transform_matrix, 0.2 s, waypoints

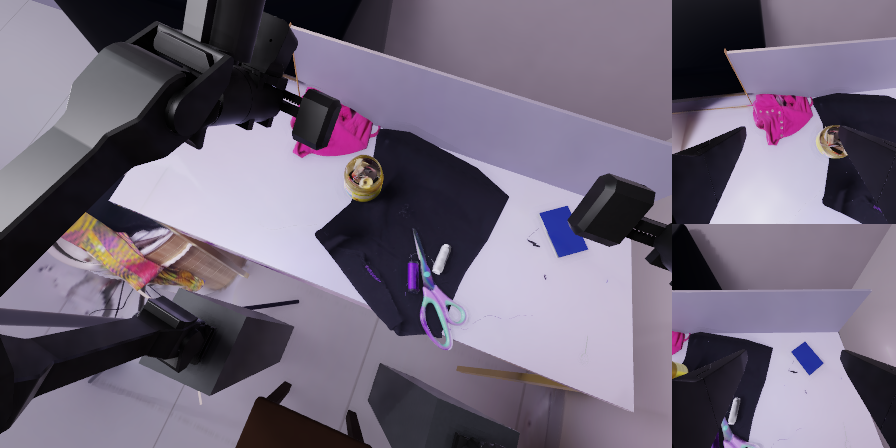R 353 -256 278, 74 -1 -67, -1 -100 0, 86. L 374 195 233, 67 -11 -73, -14 -99 2, 86. Camera 99 20 627, 30 11 -95, 37 -93 0
right matrix: 0.669 -0.014 0.743 0.353 -0.007 -1.000 -0.012 -0.256 0.743 0.003 -0.669 0.278; gripper: 0.086
left matrix: 0.727 -0.136 0.673 0.374 -0.088 -0.991 -0.106 0.195 0.681 0.018 -0.732 0.233; gripper: 0.086

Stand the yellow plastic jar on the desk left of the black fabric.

left matrix: 0.791 -0.328 0.517 0.385 -0.270 -0.945 -0.186 0.113 0.549 0.007 -0.835 0.143
